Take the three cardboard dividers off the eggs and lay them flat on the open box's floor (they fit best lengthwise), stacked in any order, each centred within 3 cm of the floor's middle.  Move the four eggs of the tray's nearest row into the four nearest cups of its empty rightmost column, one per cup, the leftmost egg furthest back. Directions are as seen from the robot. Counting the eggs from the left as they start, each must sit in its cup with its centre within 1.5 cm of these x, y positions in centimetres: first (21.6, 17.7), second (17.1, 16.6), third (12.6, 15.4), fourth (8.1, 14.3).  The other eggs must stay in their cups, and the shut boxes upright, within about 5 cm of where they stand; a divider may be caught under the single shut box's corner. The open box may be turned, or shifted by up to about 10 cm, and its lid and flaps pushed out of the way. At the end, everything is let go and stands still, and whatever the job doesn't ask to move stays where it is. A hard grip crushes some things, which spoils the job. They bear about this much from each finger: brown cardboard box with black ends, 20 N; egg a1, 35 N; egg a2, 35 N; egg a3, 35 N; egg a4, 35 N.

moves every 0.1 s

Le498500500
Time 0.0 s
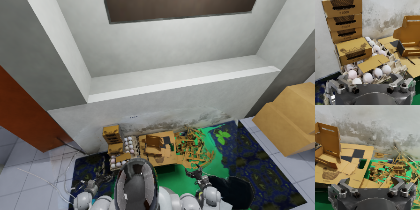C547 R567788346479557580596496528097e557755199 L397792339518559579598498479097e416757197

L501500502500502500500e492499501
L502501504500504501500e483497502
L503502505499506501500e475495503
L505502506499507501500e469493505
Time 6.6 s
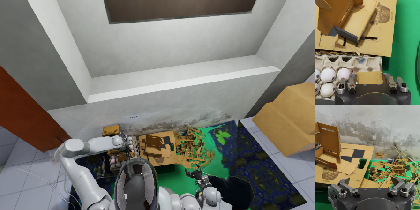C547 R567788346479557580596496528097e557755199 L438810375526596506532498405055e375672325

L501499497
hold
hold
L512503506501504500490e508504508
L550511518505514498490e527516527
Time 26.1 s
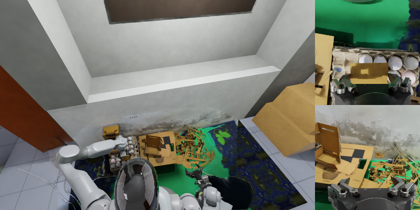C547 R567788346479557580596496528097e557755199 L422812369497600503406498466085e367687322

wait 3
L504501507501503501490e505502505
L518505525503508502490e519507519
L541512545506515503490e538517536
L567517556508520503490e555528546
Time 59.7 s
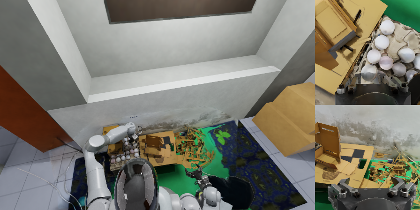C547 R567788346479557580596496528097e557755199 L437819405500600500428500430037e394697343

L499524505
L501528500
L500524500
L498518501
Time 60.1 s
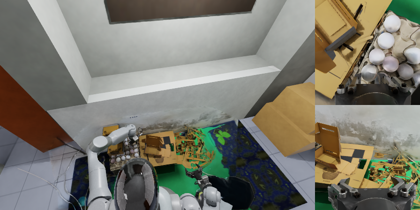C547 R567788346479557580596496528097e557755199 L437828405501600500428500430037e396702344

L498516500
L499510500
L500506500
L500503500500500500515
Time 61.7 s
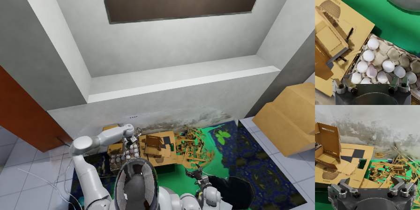C547 R567788346479557580596496528097e557755199 L439800388501600500429500430085e382683334

L500498497500500500517e501494499
L499502500500500501507
hold
hold
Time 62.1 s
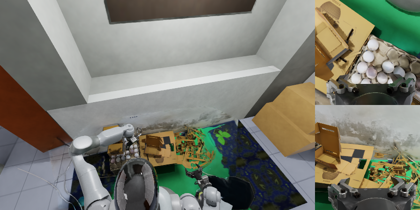C547 R567788346479557580596496528097e557755199 L439800388500600500428500430096e382681334

hold
hold
hold
hold
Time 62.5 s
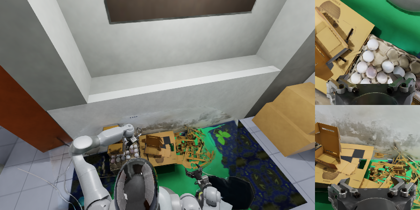C547 R567788346479557580596496528097e557755199 L439800388500600500429500430096e382681334

hold
hold
hold
hold
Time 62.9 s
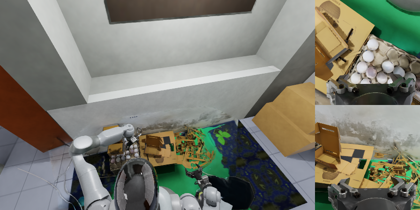C547 R567788346479557580596496528097e557755199 L439800388500600500429500430096e382681334

hold
hold
hold
hold
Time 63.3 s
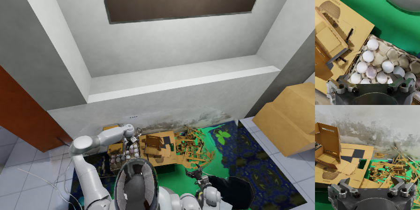C547 R567788346479557580596496528097e557755199 L439800388500600500429500430096e382681334

done
